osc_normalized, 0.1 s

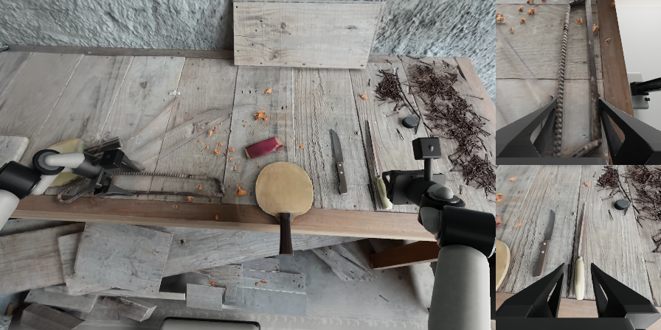R 614 -536 81, 71 5 -71, 6 -100 0, 42. L 605 137 14, 0 -66 -75, -100 0 0, 68. Base. Camera 333 -207 624, 48 4 -88, 5 -100 -2

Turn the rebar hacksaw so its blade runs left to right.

[0.000, 0.000, 0.000, 0.000, 0.000, 0.000, 0.06, 0.003, -0.001, -0.007, 0.000, 0.000, 0.000, -0.16, 0.000, 0.000, 0.000]
